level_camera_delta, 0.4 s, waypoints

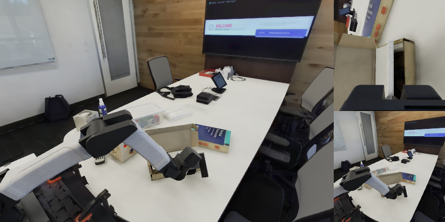R 42 581 578, 25 54 80, 16 79 -59, 3. Camera 652, 0 46 89, 100 1 0

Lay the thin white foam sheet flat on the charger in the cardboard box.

R502498502501501500497
